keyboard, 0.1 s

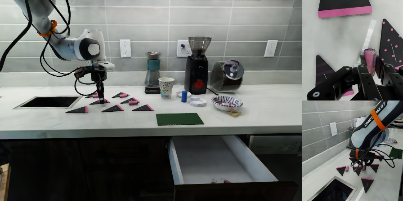R -261 326 795, 0 100 0, -28 0 96, 19. Camera 351, 0 38 93, 100 0 0

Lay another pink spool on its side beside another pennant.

> x19
